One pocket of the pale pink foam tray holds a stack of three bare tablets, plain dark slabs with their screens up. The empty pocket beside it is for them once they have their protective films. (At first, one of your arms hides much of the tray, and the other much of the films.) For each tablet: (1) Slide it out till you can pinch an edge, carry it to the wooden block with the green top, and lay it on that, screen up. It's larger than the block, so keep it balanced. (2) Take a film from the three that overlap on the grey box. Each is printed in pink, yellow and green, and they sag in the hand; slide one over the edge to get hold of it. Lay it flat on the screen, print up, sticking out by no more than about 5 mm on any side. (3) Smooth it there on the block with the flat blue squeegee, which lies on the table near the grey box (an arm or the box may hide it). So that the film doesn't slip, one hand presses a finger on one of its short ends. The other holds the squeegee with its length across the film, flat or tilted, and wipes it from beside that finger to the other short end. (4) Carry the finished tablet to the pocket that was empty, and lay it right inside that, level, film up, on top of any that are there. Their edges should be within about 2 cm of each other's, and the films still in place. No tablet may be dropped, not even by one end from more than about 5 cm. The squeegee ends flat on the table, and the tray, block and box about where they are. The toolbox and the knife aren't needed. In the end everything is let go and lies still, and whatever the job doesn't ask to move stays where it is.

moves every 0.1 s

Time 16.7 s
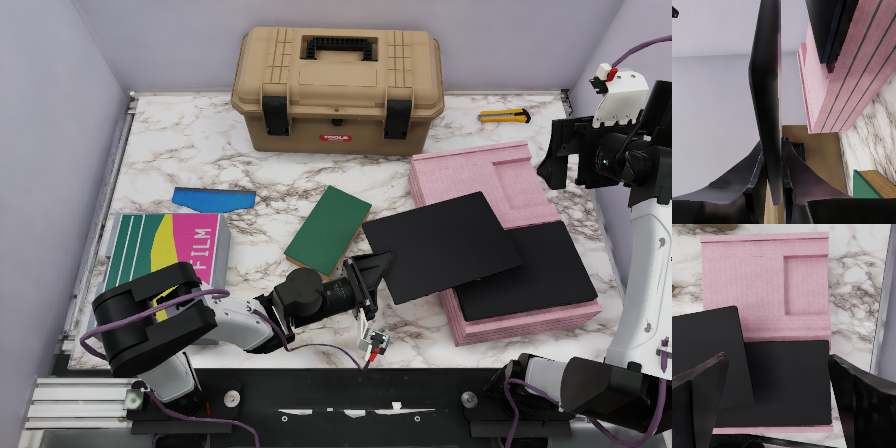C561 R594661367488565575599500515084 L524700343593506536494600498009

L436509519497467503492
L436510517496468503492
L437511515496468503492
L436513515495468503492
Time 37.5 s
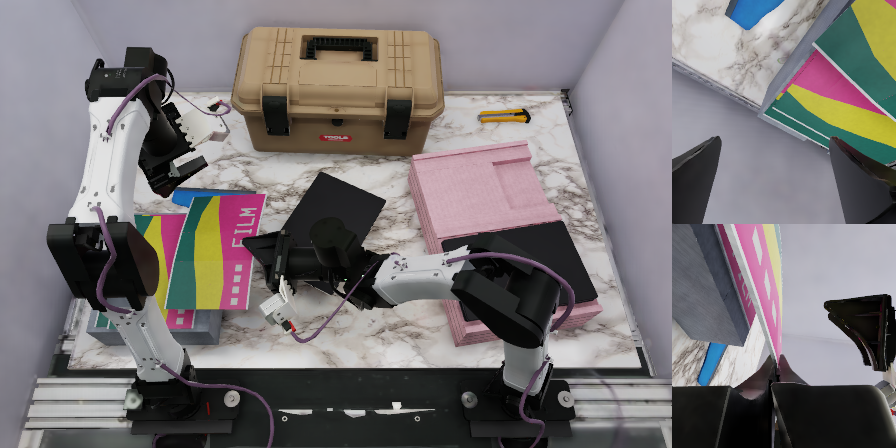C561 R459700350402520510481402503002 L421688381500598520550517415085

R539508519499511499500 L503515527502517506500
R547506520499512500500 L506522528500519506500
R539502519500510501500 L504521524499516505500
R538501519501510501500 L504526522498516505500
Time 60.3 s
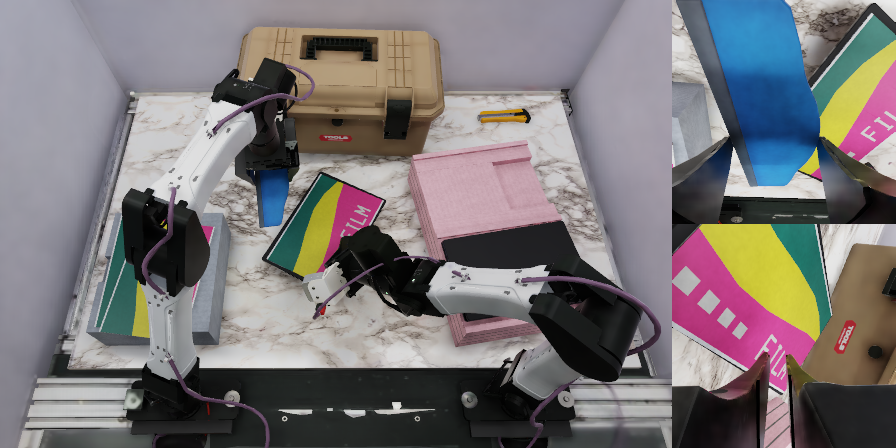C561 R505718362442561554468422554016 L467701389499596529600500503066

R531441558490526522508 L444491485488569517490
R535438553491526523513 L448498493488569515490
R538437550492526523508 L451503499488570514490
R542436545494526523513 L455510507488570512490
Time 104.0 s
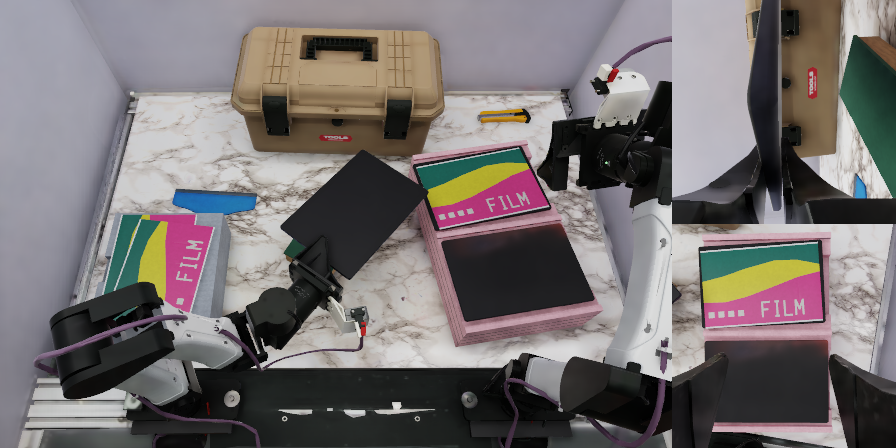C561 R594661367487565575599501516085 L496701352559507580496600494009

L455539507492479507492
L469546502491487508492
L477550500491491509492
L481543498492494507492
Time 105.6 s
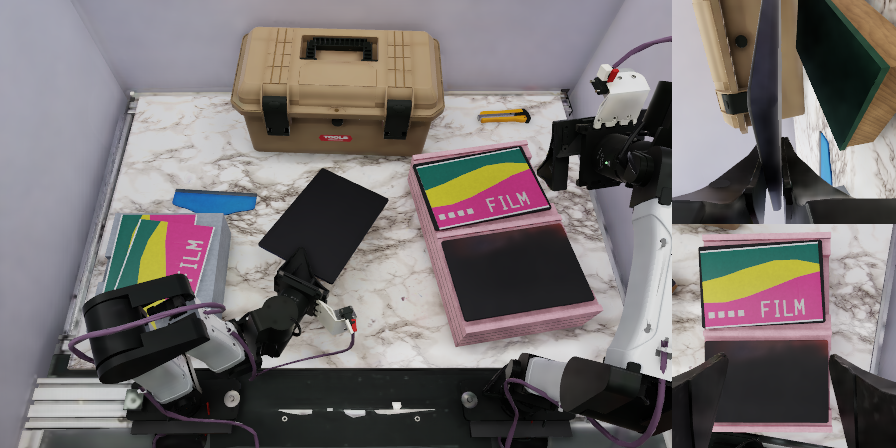C561 R594661367487565575599501516085 L487715353546519587490598484009

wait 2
L500503500501500500492
L501507500
L501510500
L501512500
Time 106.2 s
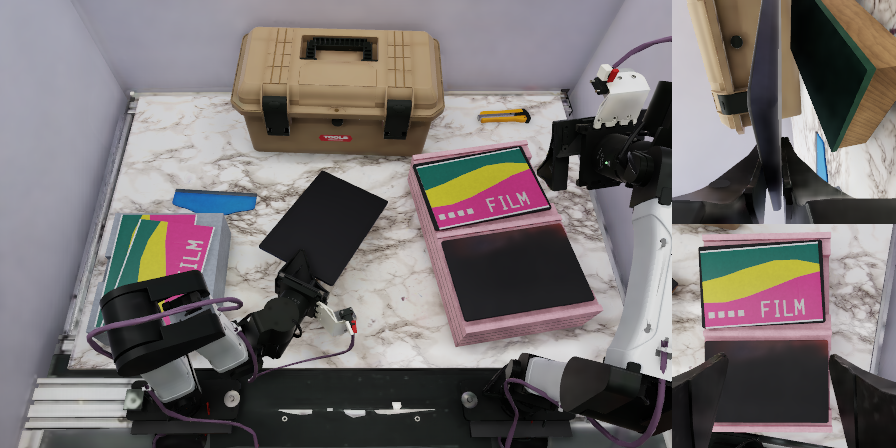C561 R594661367487565575599501516085 L487718353546520587489598484009

L500509499
L501506500502499498492
L501504500502499498509
L501504499
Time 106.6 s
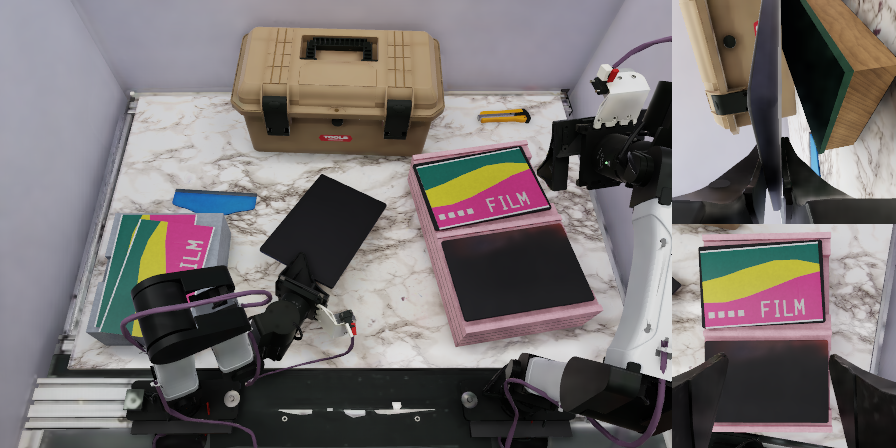C561 R594661367487565575599501516085 L487721353545519587489598484009

L501506498500500500514
L501508498499500501506
L500514497496501502515
L500519496494501504507
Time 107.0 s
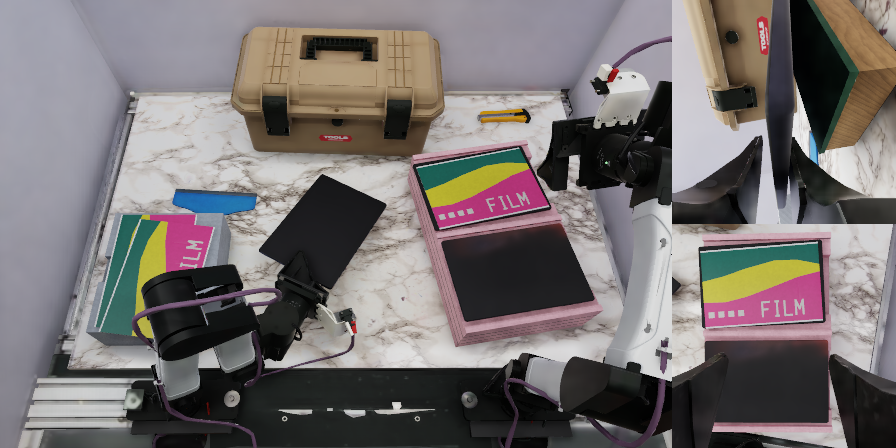C561 R594661367487565575599501516085 L486721353544517588492599485023

L501520496494501504508
L501523495493502505514
L500526495493502507513
L500527495492502507509
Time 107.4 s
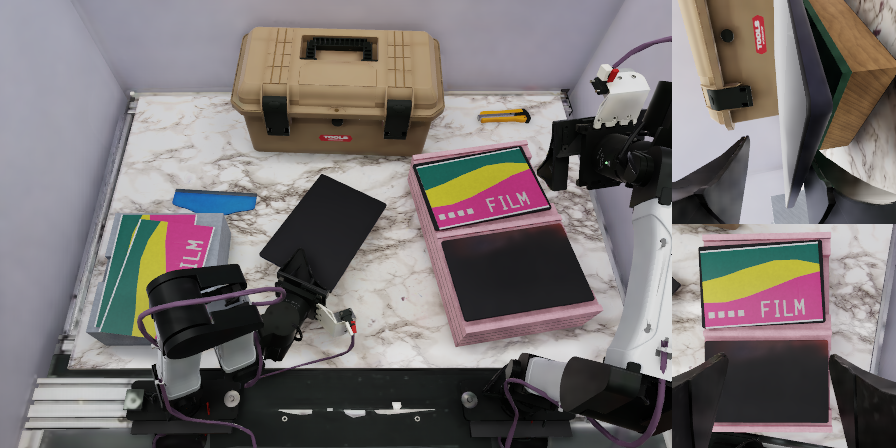C561 R594661367487565575599501516085 L486722353544518588493598483040

L501527494492502507500
L501527494492502507505
L501528494491503508505
L501526495492502508500
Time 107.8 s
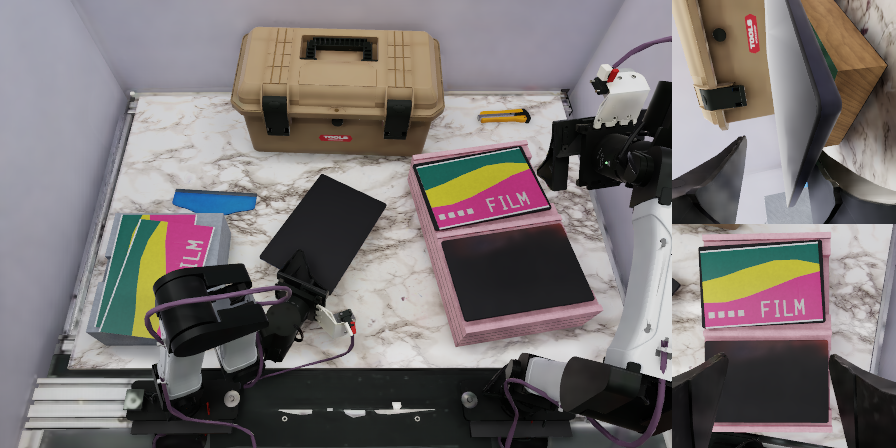C561 R594661367487565575599501516085 L486724353544519588494598481044

L501524495493503508500
L502523495493503508500
L501523495493503508500
L502522494493503508500
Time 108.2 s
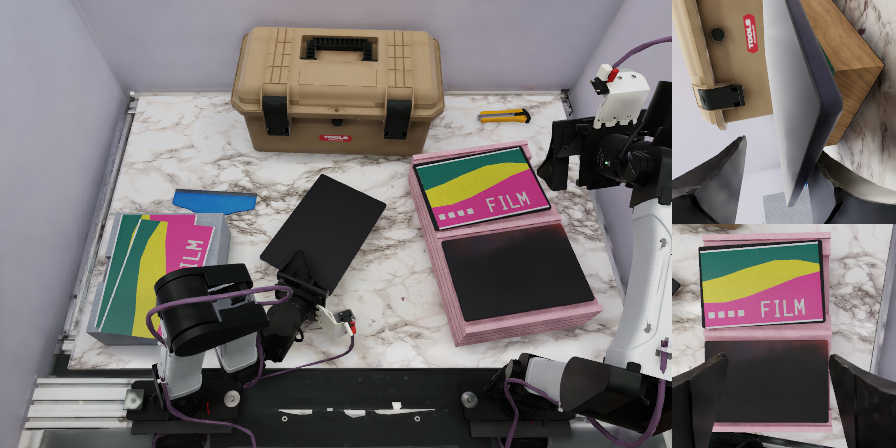C561 R594661367487565575599501516085 L486724353544520588494598481045

L502522494493503508500
L502522495493503508500
L501520496494503508500
L501516496495503507500
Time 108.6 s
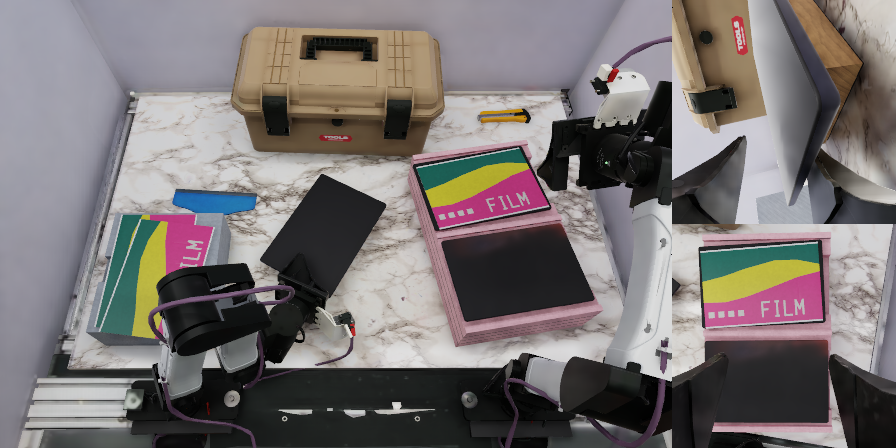C561 R594661367487565575599501516085 L486728352544525586491597477045

L501510497497502505500
L501506498498501504500
L499506499499500504500
L497505500499499503500
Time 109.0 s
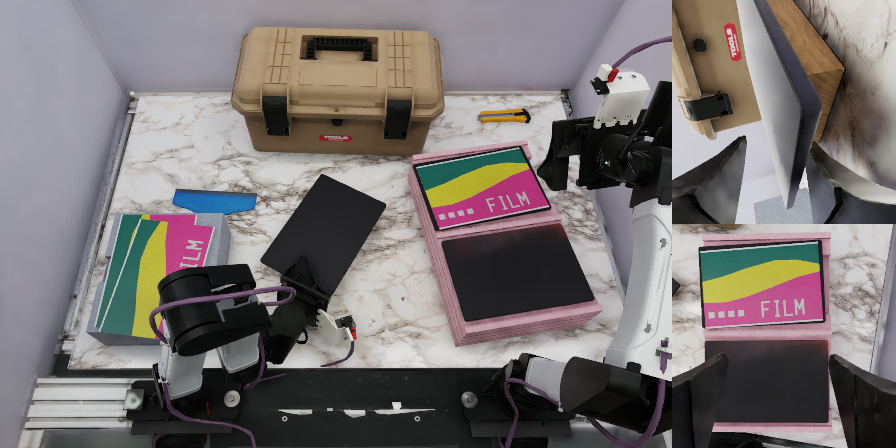C561 R594661367487565575599501516085 L486729352545527585488596476045

L497502500
L497501500
L498500501
L498499501
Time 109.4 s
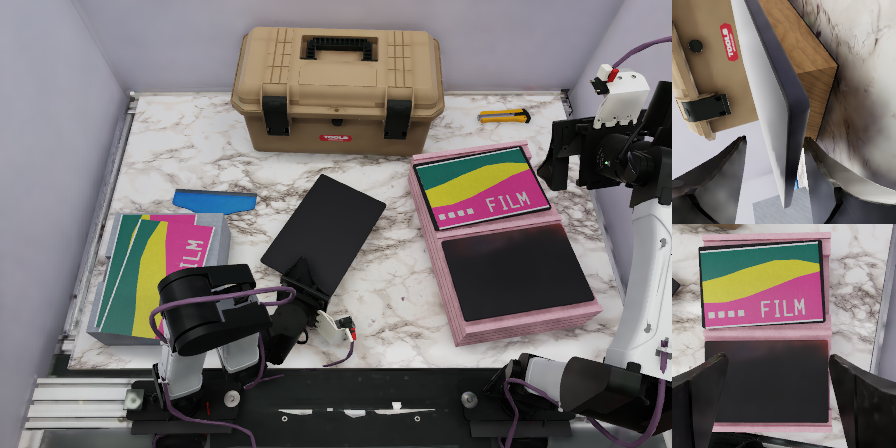C561 R594661367487565575599501516085 L486730351544529585486596475045

L498499501
L499498501
L499498501
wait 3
R498502503499498498500 L498499497
R496504507498496497500 L497499494
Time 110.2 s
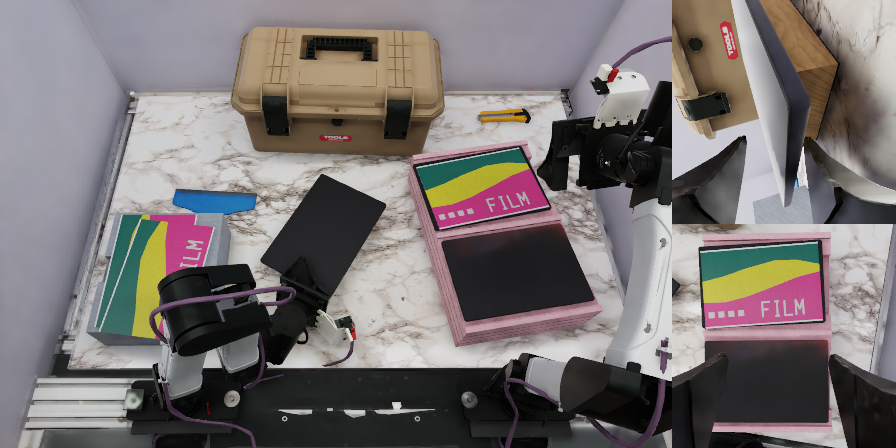C561 R594661367487565575599501516085 L486730351544528585486596475045

R492510515495490493490 L493499486
R488514523493485488490 L489499479
R484516528492481484483 L484497475499500500500
R482519528492478482490 L483494476
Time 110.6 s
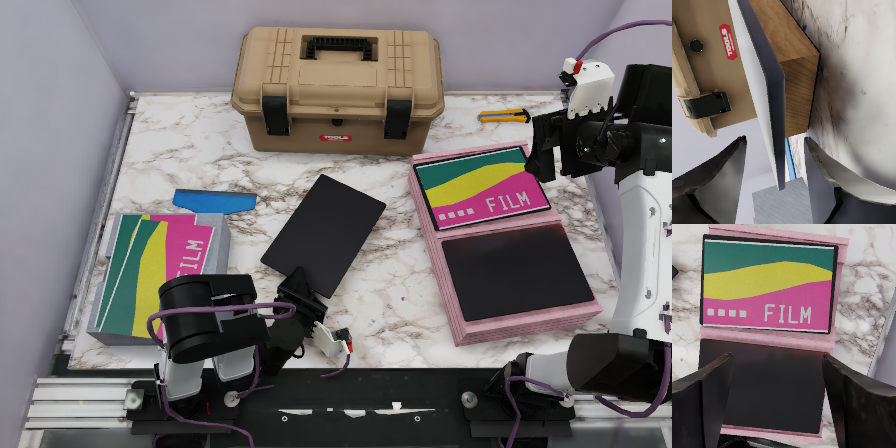C561 R588666375481571567595496531071 L485730346545528584485596476045

R481520525492477480484 L485487482497498500500
R480521524493476479490 L485488487494498503500
R477522523493475479484 L484489490491498507500
R475523523493474479490 L483495491489498511500
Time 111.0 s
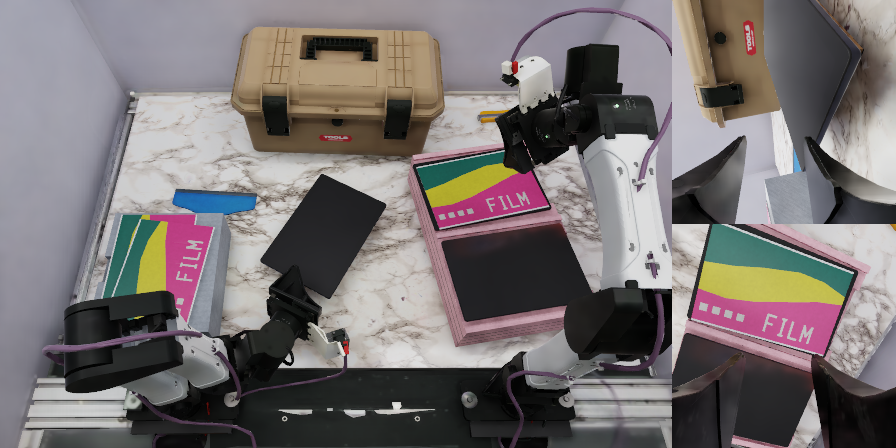C561 R580674383478580556582485554053 L483719342548525584495597475045

R473524521493473479485 L484504490487499517500
R471525520494473479491 L486507490486500519500
R469527517494472479484 L484507494485498519500
R468527515494471479490 L483506499484496518500
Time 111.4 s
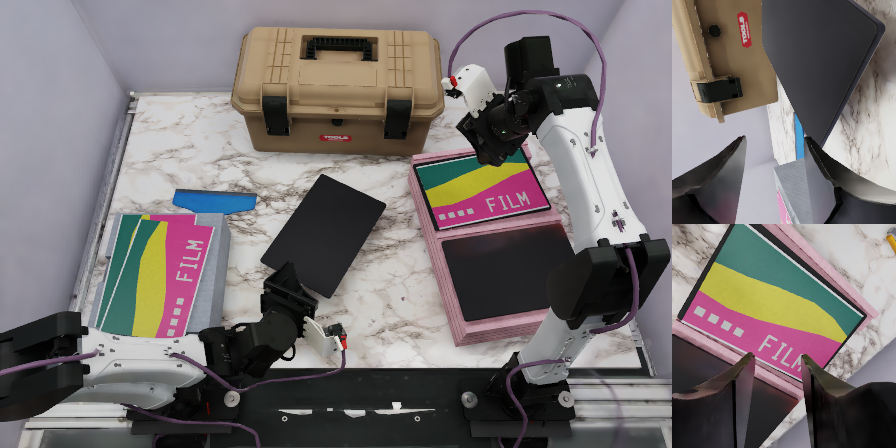C561 R568683391478587544561477576036 L481713341544535583489594466045

R466527514494471479484 L476505510481490516490
R465528512494470479490 L468503521478484515490
R463530508495470479484 L452502532473475512480
R462531506495469479490 L443503536470470509487
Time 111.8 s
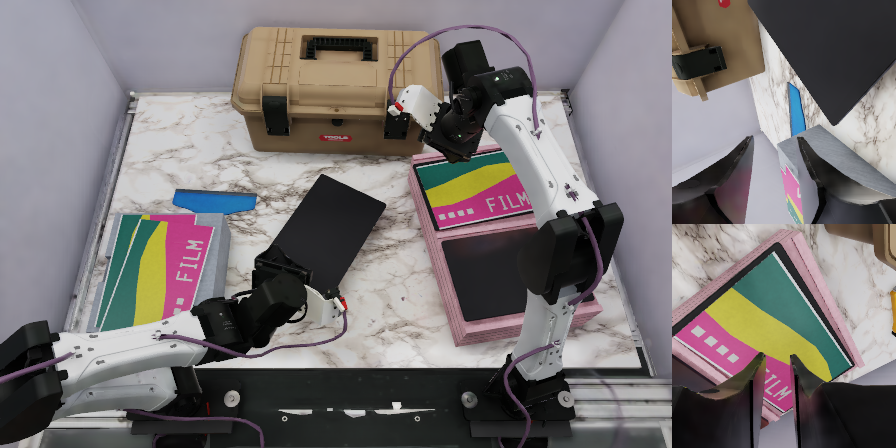C561 R556691395481592534536474590021 L475709348528548583489587453033

R462531503495469479487 L432507531466466505480
R462531503495469480493 L425510523463464502488
R470531500495473481494 L421511510462463496486
R477532497494477483500 L420510501463461492494
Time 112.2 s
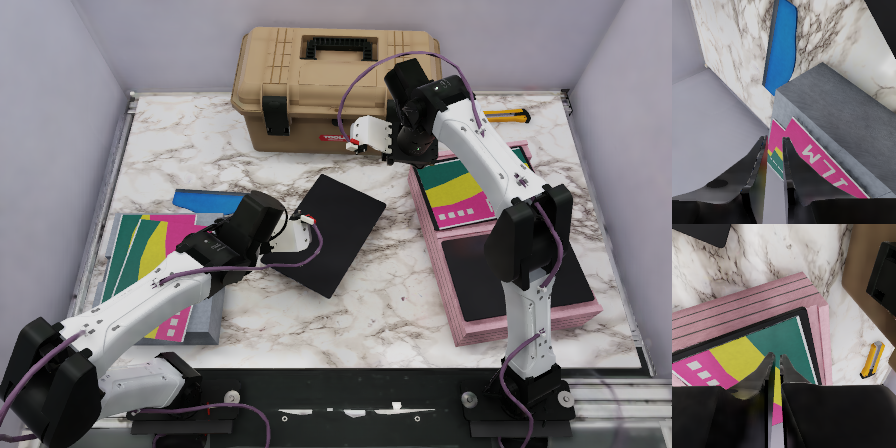C561 R540704397488597523500477597005 L449704364492572569519569431008

R490530496494484486495 L422512487464460488495
R498529498495489489500 L424513477465459484500
R505526499495493492500 L429514467466457480495
R507526498496495493500 L434512461469456477500
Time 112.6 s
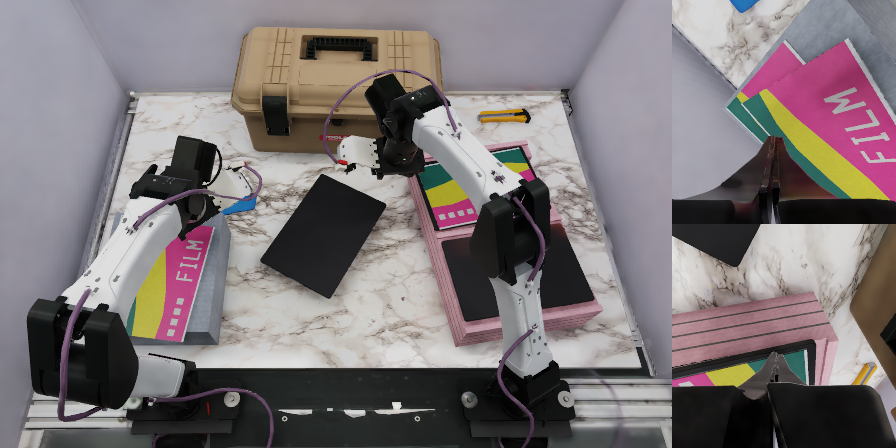C561 R537712397493598518488481597000 L422704365477588541560546434000

R507525498495497494500 L442510454471455474500
R507524497496498494500 L448508450474453472500
R506518499497498495500 L458508449478456471500
R506513498498498496500 L466509451481458471500
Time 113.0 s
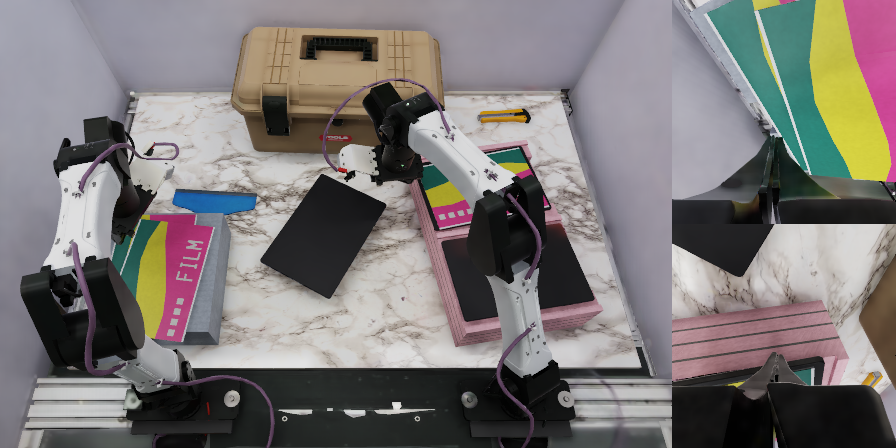C561 R537717397495599515486484598000 L402704357481597516590523463000

R505508498498499496500 L479519462485471477500
R505507497498499496500 L489527474489483482500
R506507497498499496500 L500527485493493487500
R506506497498499496500 L505524491495498490500
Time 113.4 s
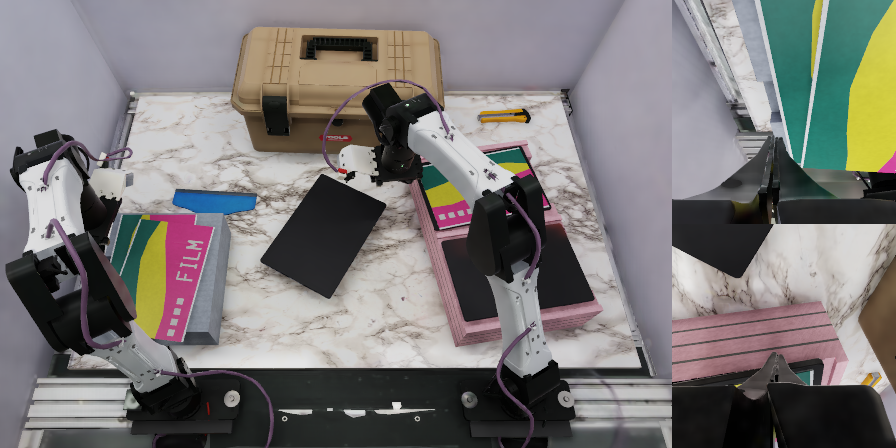C561 R537717397495599515486484598000 L392709350493600504599508486000

R505506497498499497500 L507519492496500491500
R504505496498499497500 L506515492496500492500
R503504496 L507512491496501493500
R502502497 L508511490495501493500
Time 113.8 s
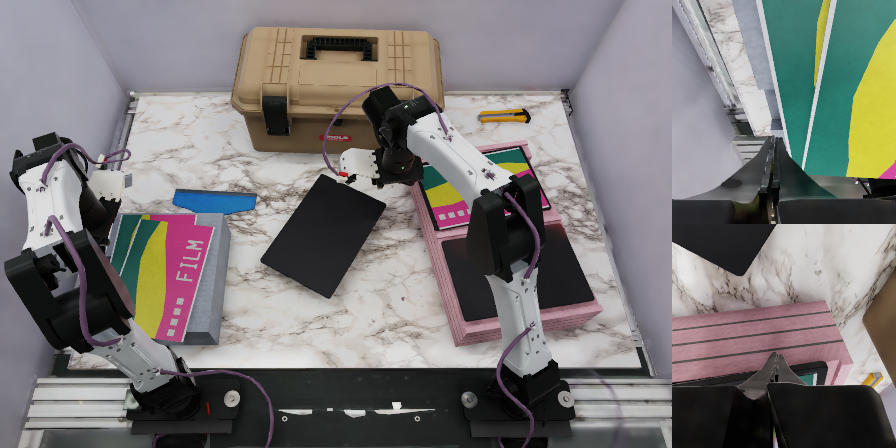C561 R538719397498599515484485598000 L391711350494600505599506488000

R501500498 L509511490495501493500
R501500498 L509511490495501493500
L508509491496501494500
L506506492497501496500
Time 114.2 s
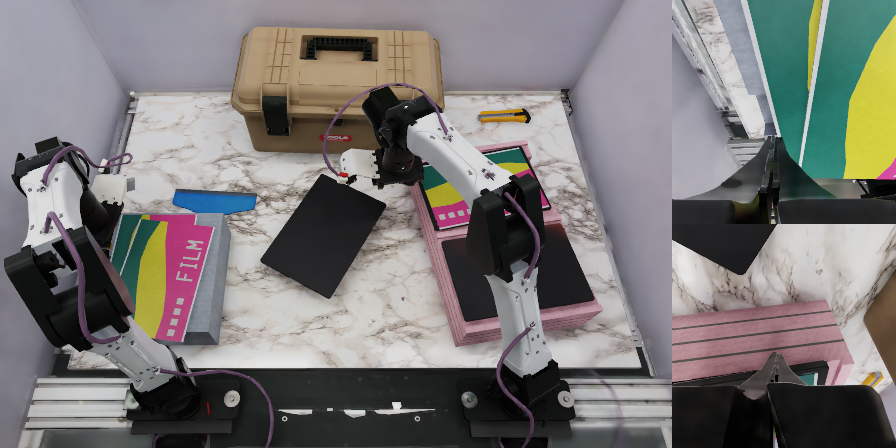C561 R539719396498599514484486598000 L392713349498600503599503487000

L504502495498501497500
L503500496
L501498498
L500498499
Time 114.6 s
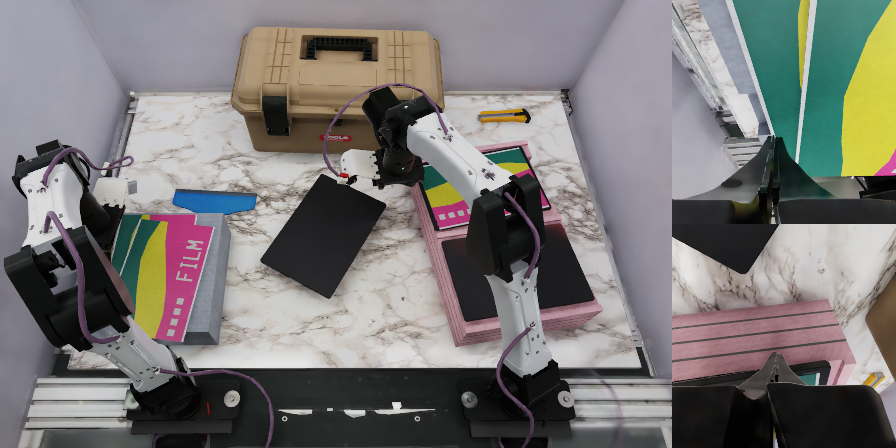C561 R539719396498599514484486598000 L393714348501600501599500486000

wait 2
L499499501
L498499502
L498499502
L498499502
L499499502
L499499502
L499499502
L499499502
L499499502
L499499502
L499499502
R502500501 L499499502
R504500501 L499499501
R508500502
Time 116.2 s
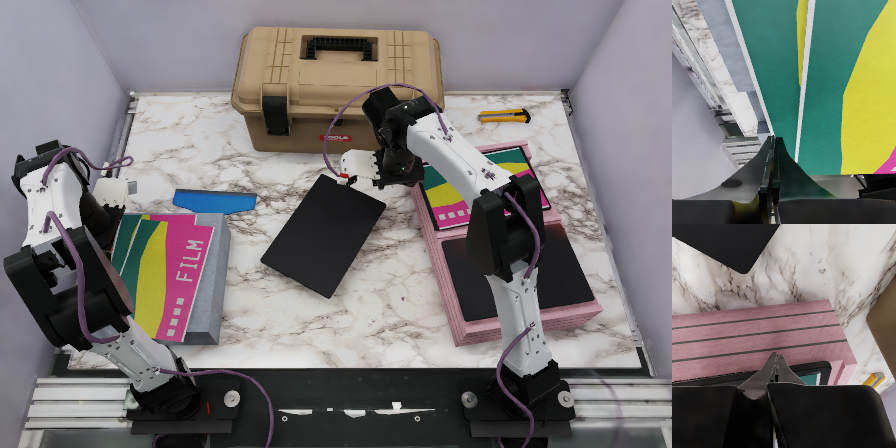C561 R539719396499599513484487598000 L394714348501600501599499486000

R512499503
R511498504
R512495507
R510493508503500502500
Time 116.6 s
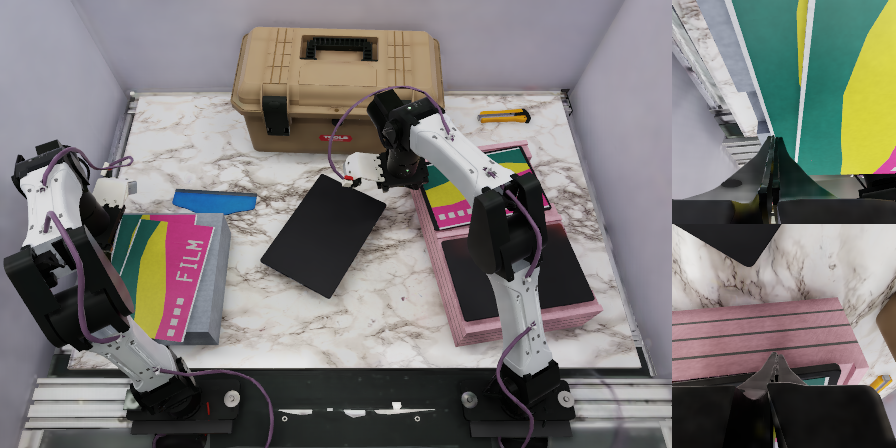C561 R541721395499599511484489598000 L394714348501600501599499486000

R509492507503500502500
R512492508503501502500
R515491509503501501500
R516490509503502501500
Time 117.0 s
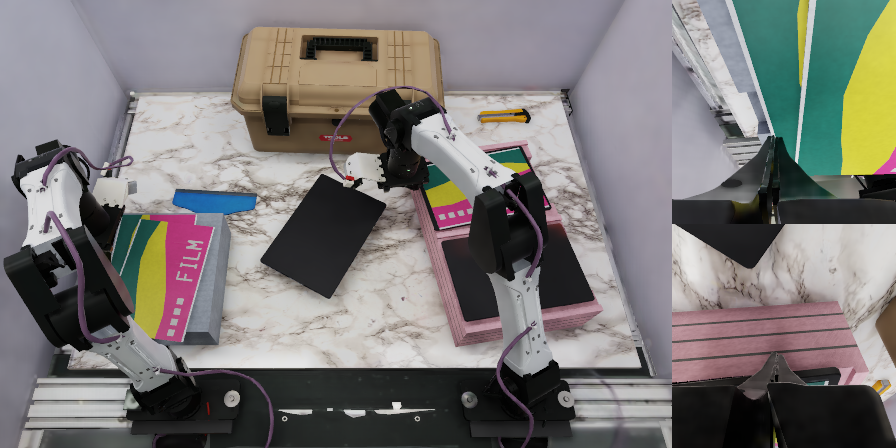C561 R541722395497599510482490598000 L393714348501600501599500486000

R517490509504502500500
R518490509504502500500
R518490509504503499500
R518489509504503499500
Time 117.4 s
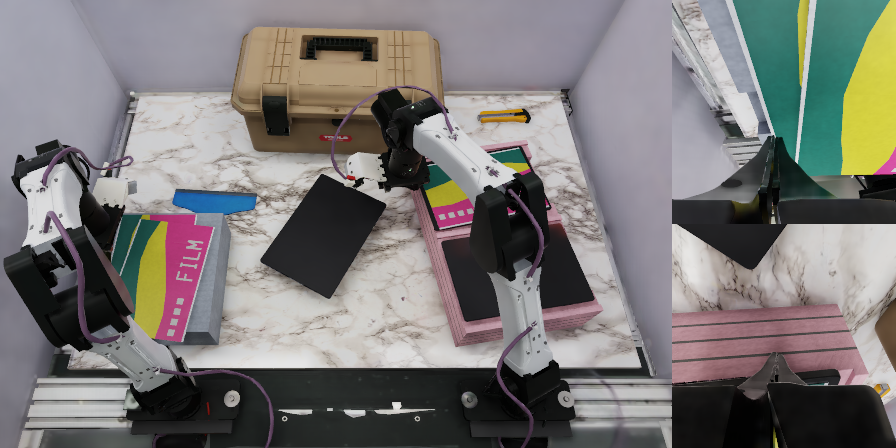C561 R541722396496599509481490598000 L393714348501600501599500486000

R518489509504503498500
R518489509504503498500
R518489509504503498500
R517490509504503498500
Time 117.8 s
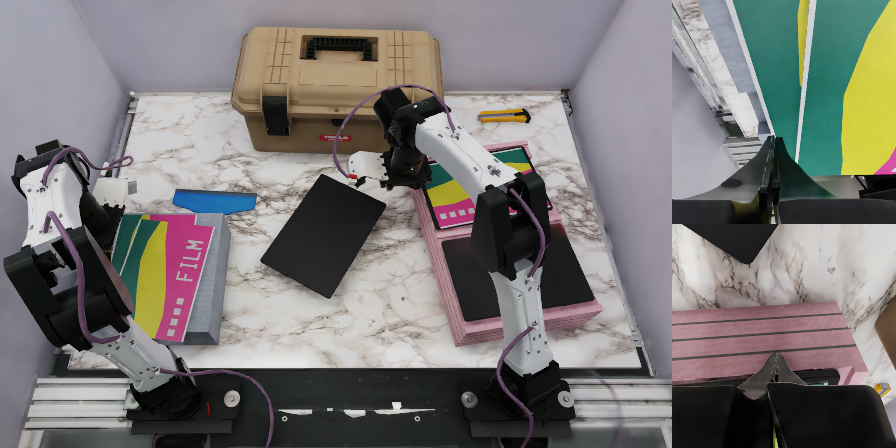C561 R542722396495599509482490598000 L393714348501600501599500486000

R514490507504503498500
R512490506504502497500
R512490506504502497500
R508490504504502497500 L500502500
R504491503504502497500 L499504500
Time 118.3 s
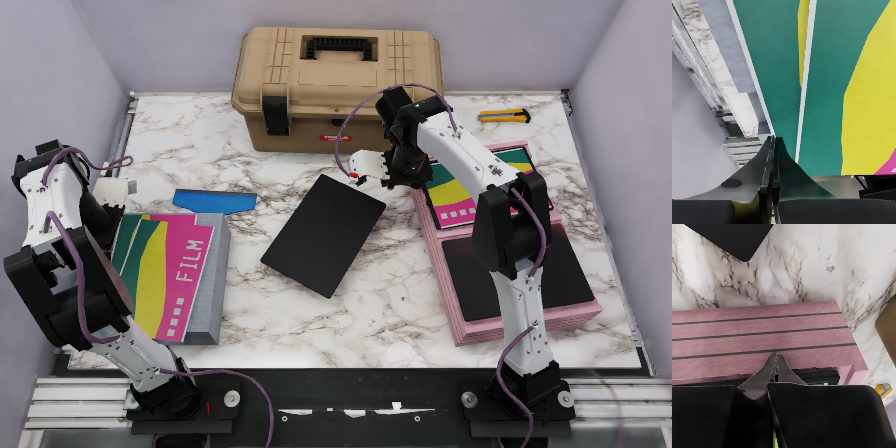C561 R542722396494599509482490598000 L393714348501600501599500486000

R493489500505502497500 L499507500
R484487497505502497500 L500509499
R479470497508502499500 L501511498
R474453496511502501500 L502513496
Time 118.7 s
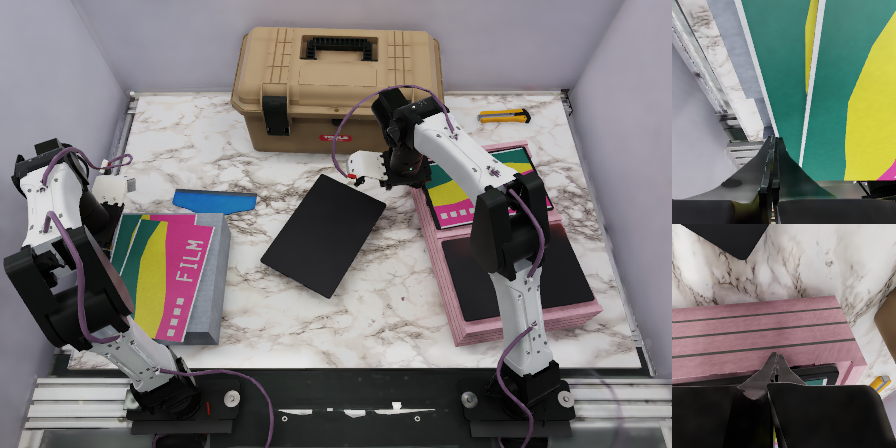C561 R543720397499599512484488598000 L393714349499600504599501486000

R468441497513500506514 L503515494497499499500
R462434496514498510505 L503516494497499499500
R449446496514494513506 L503517494497500499500
R439462498514491515500 L504517494497500498500
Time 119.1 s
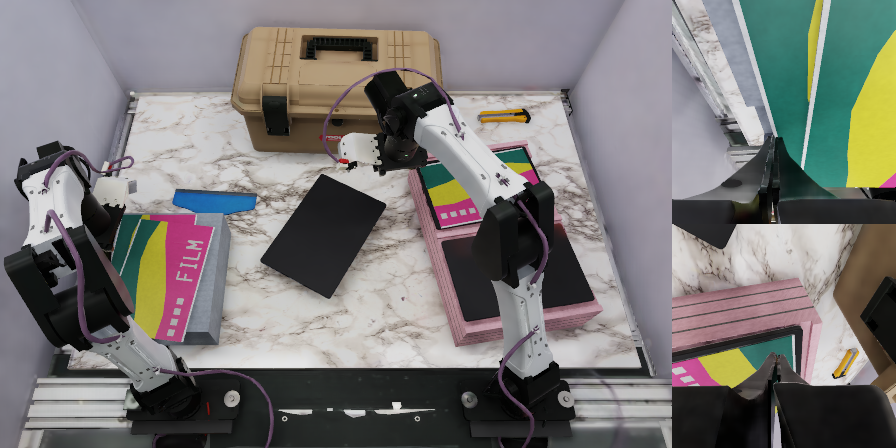C561 R538706398496597525484475596003 L392716350499600504599502486000

R424488500514486517506 L504515494497500498500
R409505504516482520506 L504513494496500498500
R400515502518478522508 L508511493496500498500
R393515500520475525506 L513511492496500498500
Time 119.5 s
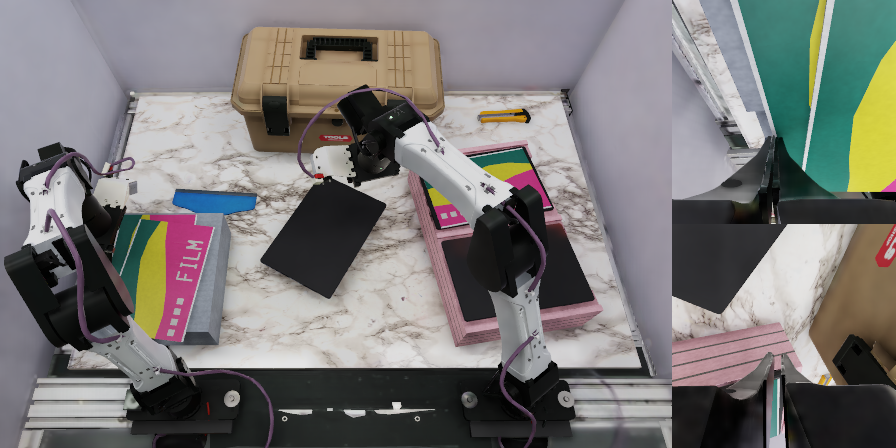C561 R520711398484593534474463589009 L392717350499600504599502486000

R391508496522473528509 L518511491496500498500
R390499492523472530505 L522509491496499498500
R393490484524471531508 L526507491497499498500
R395484477524471532505 L530507490497499497500
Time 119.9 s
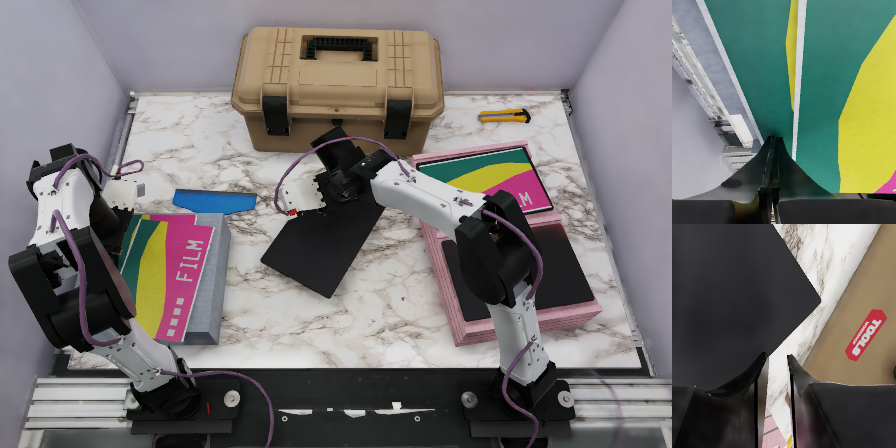C561 R499721394463584541463447576018 L396718349497600503599503485000

R400480467524470532509 L532507489498498497500
R404475460524470533505 L532506489498498497500
R412469452524470533508 L532506489498498497500
R418464446524469534505 L532506490498498497500
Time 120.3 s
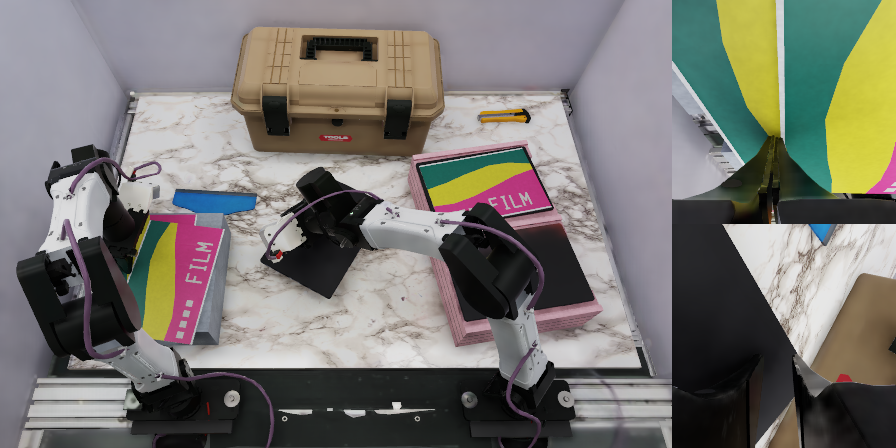C561 R482726384441568543458429556027 L403718348497600503599503485000

R426458438524469534509 L530506490498497497500
R432458429523468534506 L528506490498497497500
R443455421522468534508 L524505490498497497500
R452453414521468533505 L522505490498497497500
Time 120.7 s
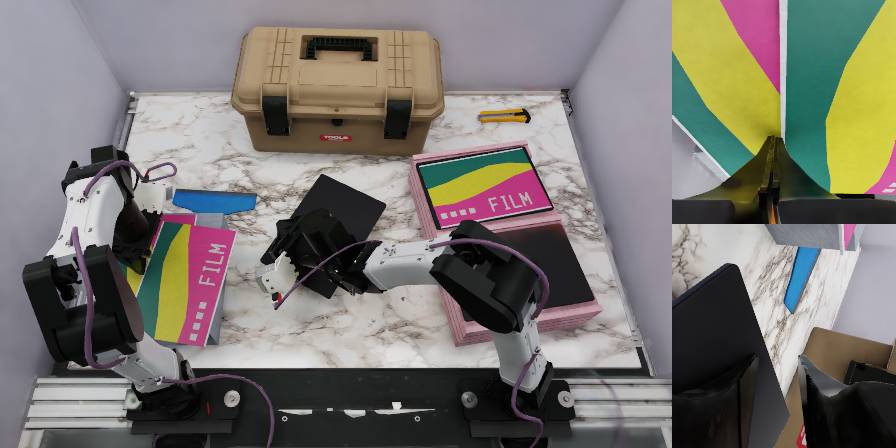C561 R472724370423550540463414536034 L409718348497600503599503485000

R463449411521468533508 L518505491498498497500
R471446409521469533505 L515505490497498497500
R474450421518473531506 L512505491497499497500
R474454434516476530500 L510505491497499497500
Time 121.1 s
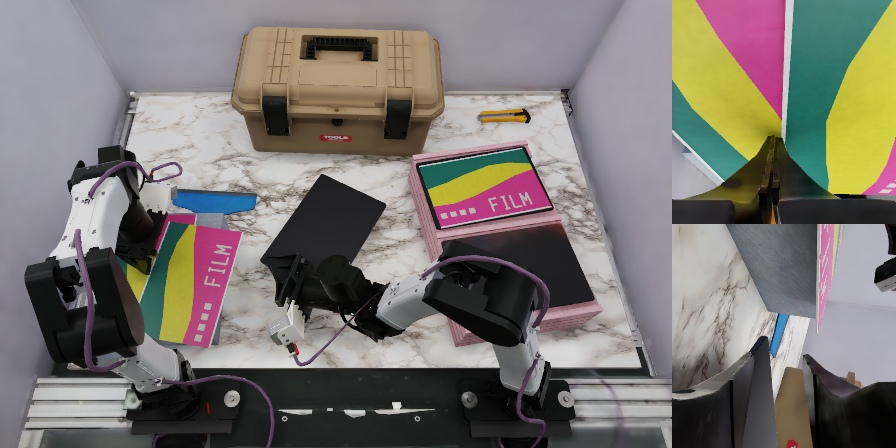C561 R467721347407528525475404514043 L411718348498600503599503486000

R468466455512482525500 L509505490497499497500
R466486469509486519500 L509505490497499497500
R470501475505489512500 L509505490497499497500
R471497477504490510500 L509505490497499497500
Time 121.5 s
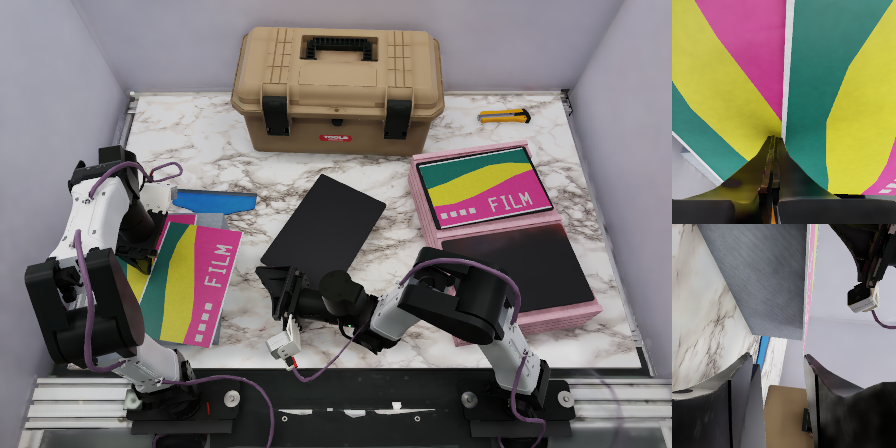C561 R463723343404518521483402506044 L412718347498600503599503487000

R475483478504490512500 L508505491497500497500
R477476478504490512500 L507505492497500498500
R480479478503491511500 L505505494497500498500
R482483478502491509500 L505505495497500498500
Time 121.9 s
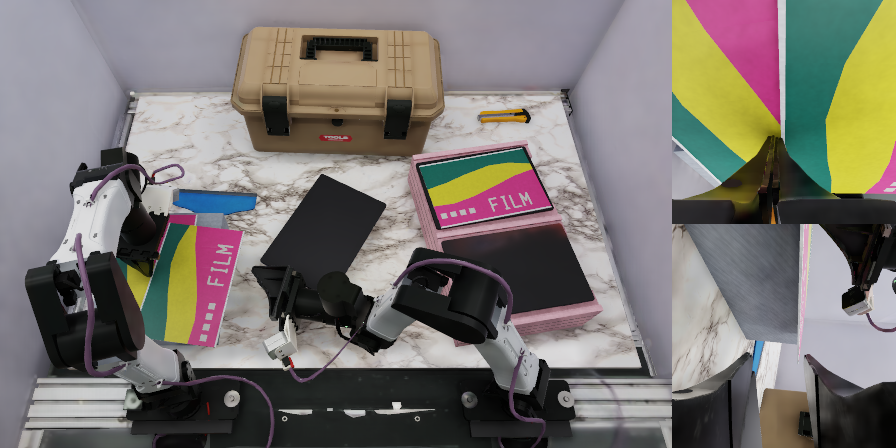C561 R462721343403515521486401504044 L412718346498600503599502487000

R482484478502491508500 L504505495497499498500
R482485478502491508500 L504505495497499498500
R484487480501491507500 L504505495497499498500
R490490486501494505500 L504504495497500498500
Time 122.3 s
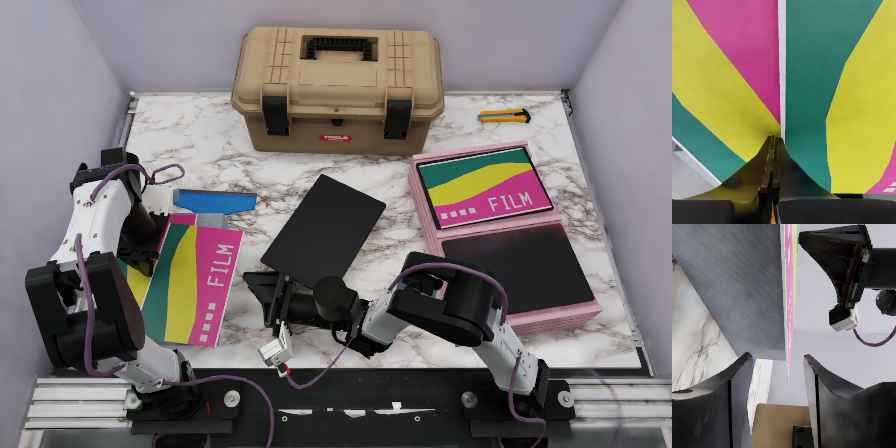C561 R458718338402510515490400502044 L412718346498600503599502487000

R496494494500497503500 L504505495497500498500
R500496499 L504505495497500498500
L504505495497500498500
L504504495497500498500
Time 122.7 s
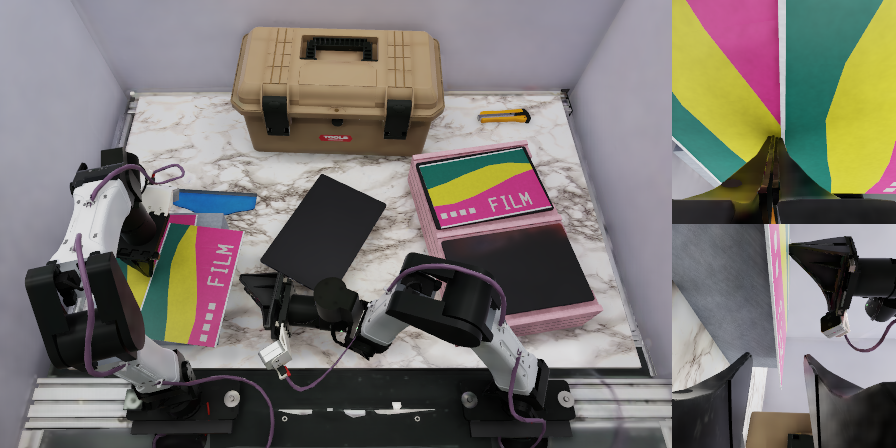C561 R457717337401507513493400501044 L412718346498600503599502487000

R501501502 L504505495497500498500
R501502502 L504505495497500498500
R501502502 L504505495497500498500
R501501502 L504505495497500498500
R501501501 L504504495497500498500
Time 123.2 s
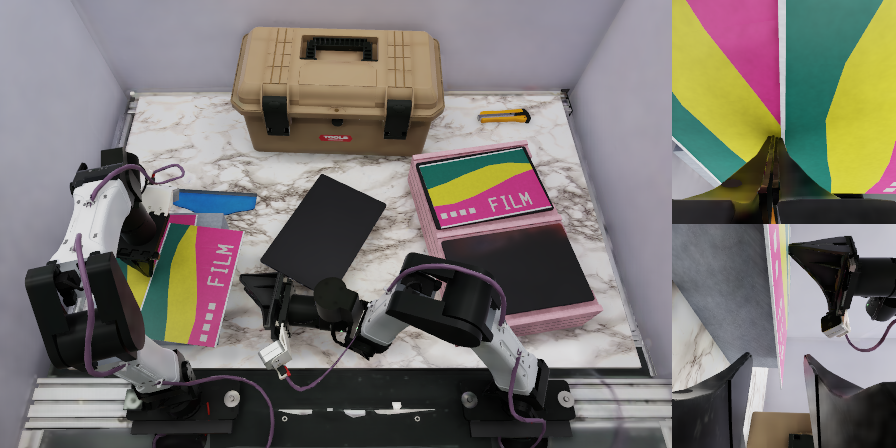C561 R457717337401507513493400502044 L412718346498600503599502487000

R501501501 L504505495497500498500
L504505495497500498500
R501501501 L504505495497500498500
L504505495497500498500
L499497498497500498500
L494489500497500498500
R495502501 L495474500498500498500
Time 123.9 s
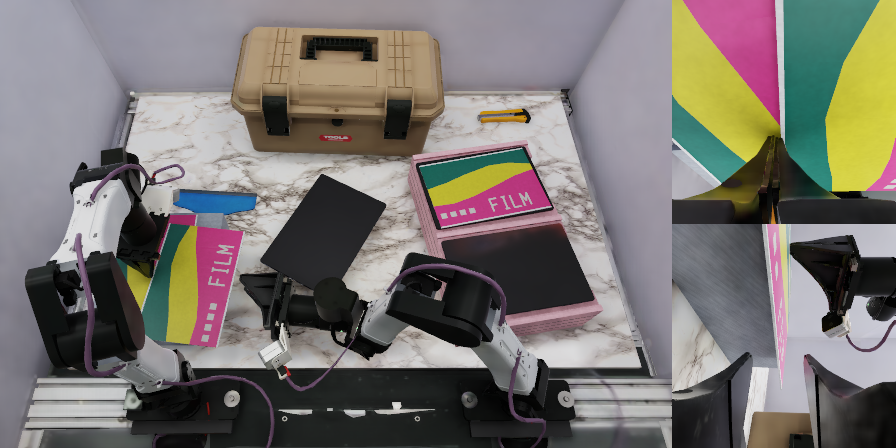C561 R457717337401507513493400502044 L413718346499600502599502487000

R489501500 L495459502
R484501500 L493449504
R485502500 L494458502
R484508499 L494463498
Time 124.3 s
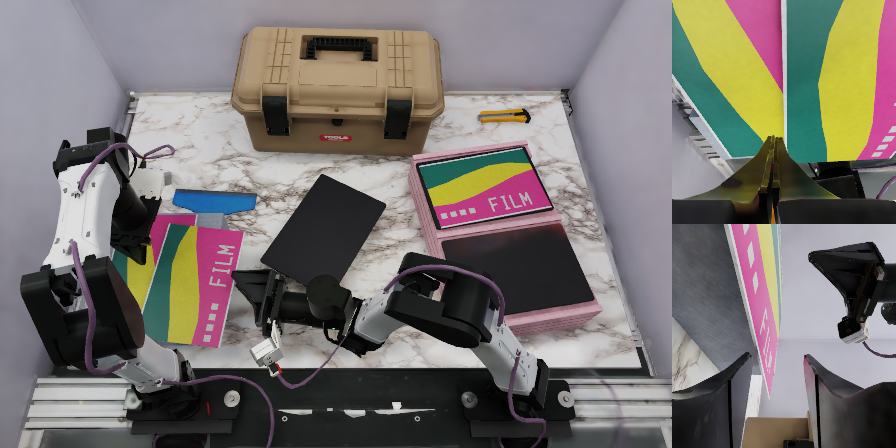C561 R453714338401505513495400501044 L413706347501600503599500488000

R482512500 L495466495
R477510501 L494473498
R475509501 L493481500
R482509500 L493491499
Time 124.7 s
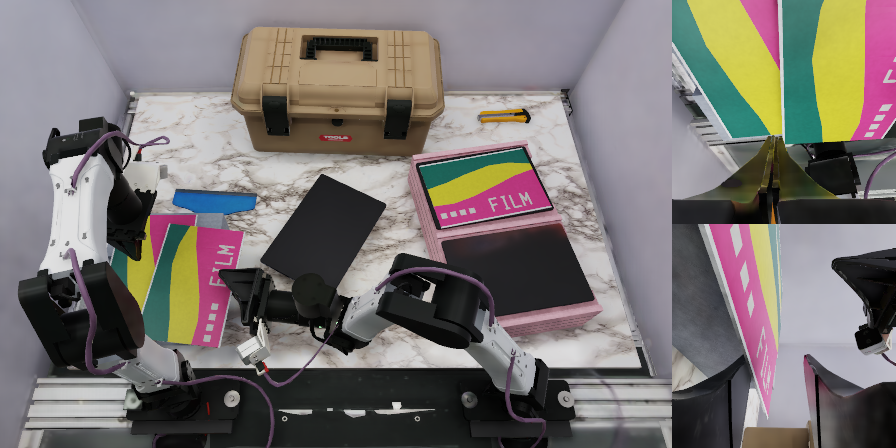C561 R447714338401505513495400501044 L413699346501600501599499488000

R490511499 L493494501
R497510499499501497493 L492494503
R499507499499501498493 L492495504
R499499498499500498483 L492495505
